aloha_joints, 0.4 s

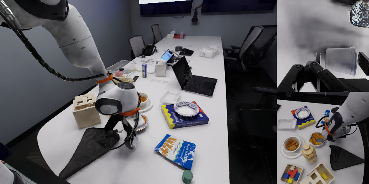R joints 9 41 -18 -133 58 167 16, 429 -142 22, -1 0 -100, 98 20 -1, 68. Camera 22 -399 620, 77 38 -52, 41 -91 -6
[0.162, 0.722, -0.307, -2.318, 1.010, 2.910, 0.286, 0.78]

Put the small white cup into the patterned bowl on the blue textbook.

[0.145, 0.722, -0.290, -2.318, 1.043, 2.927, 0.242, 0.78]
